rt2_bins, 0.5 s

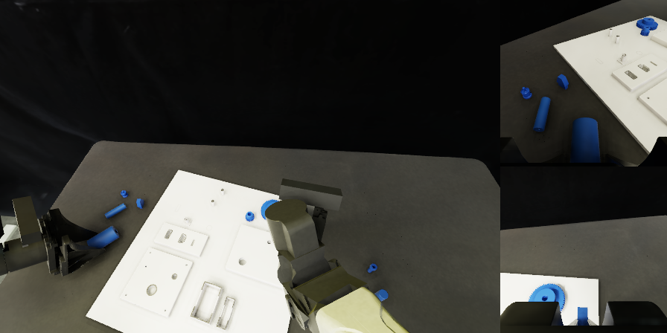R 446 -89 72, 86 -12 -49, -14 -99 0, 10. L 382 368 15, 62 -63 -47, -71 -71 1, 48. Camera 198 -25 569, 62 9 -78, 10 -99 -3

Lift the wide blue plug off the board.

0 113 145 136 128 129 199 255 128 127 154 127 129 128 92
